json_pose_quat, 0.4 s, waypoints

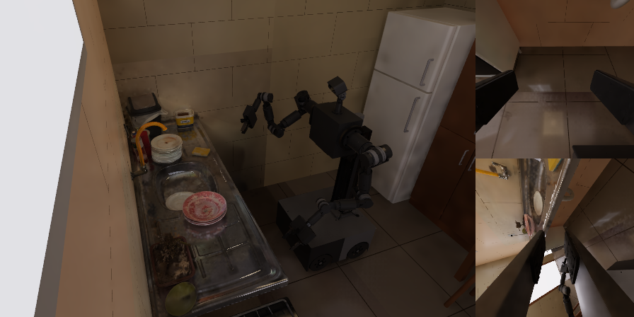R 602 -271 131, 64 57 -51, -38 -34 -86, 21. L 563 396 -287, 73 0 -68, 0 -100 0, 86. Base. Head -12 30. Camera 1272 1467 1175, -28 -78 -56, -94 34 0
{"right": {"position": [0.602, -0.271, 0.131], "rotation": [0.453, -0.792, 0.356, -0.203], "gripper": 0.021}, "left": {"position": [0.563, 0.396, -0.287], "rotation": [0.001, -0.917, 0.001, -0.398], "gripper": 0.086}, "base": [0.000, 0.000, 0.000], "head": [-0.208, 0.524]}

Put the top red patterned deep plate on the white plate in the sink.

{"right": {"rotation": [0.454, -0.791, 0.356, -0.204], "gripper": 0.020}, "left": {"rotation": [0.001, -0.918, 0.002, -0.398]}, "base": [0.018, 0.008, 0.019]}
